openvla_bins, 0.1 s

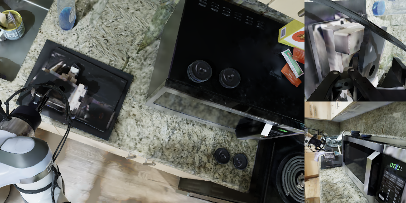R -318 -32 852, 16 -60 78, 49 -64 -60, 57. Camera 1006, 24 -21 -95

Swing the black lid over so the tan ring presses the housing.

127 129 129 128 129 127 167
